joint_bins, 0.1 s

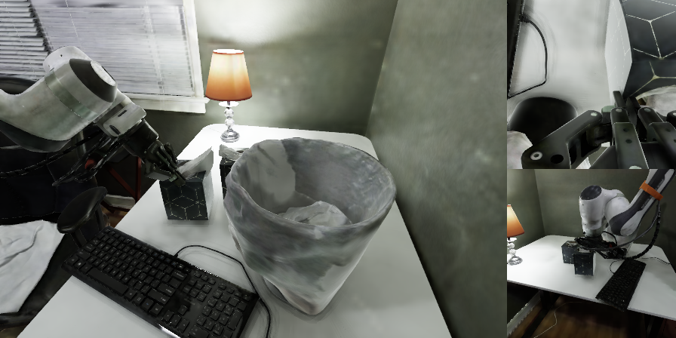R joints 25 20 -23 -125 -47 146 112, 597 -48 151, 21 -49 -85, 93 36 2, 8. Camera 173 -432 522, 78 33 -53, 39 -92 -1

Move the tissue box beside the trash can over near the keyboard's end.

128 128 127 127 127 128 129 0
